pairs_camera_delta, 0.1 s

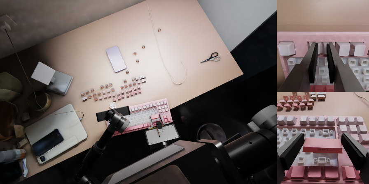R 90 136 972, -20 -67 72, 97 -23 5, 48. L -122 115 995, -4 9 100, 97 -22 6, 10. Camera 1042, 0 -23 -97

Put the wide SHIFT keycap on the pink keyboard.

R: position x=+0 y=+4 z=+3 rotation rx=-0.5 ry=+0.5 rz=-0.1 grip=-6 | L: position x=+0 y=+0 z=+0 rotation rx=-0.1 ry=+0.1 rz=-0.1 grip=-1
